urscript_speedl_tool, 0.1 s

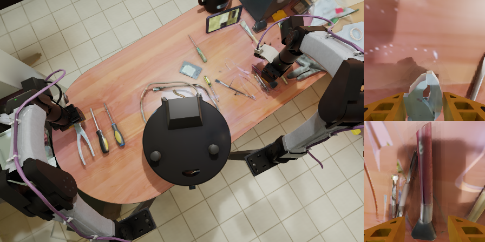R 353 737 329, 0 100 -1, 70 1 71, 36. L -409 743 135, 1 100 -2, 86 0 51, 30. Camera 775, 0 98 18, 100 0 0

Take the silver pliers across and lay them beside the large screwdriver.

speedl(in_tool([-0.002, 0.002, 0.028, 0.00, 0.00, 0.00]), a=5) # right
rq_move(159) # right
speedl(in_tool([-0.002, -0.001, 0.013, 0.00, 0.00, 0.00]), a=5) # left
rq_move(255) # left
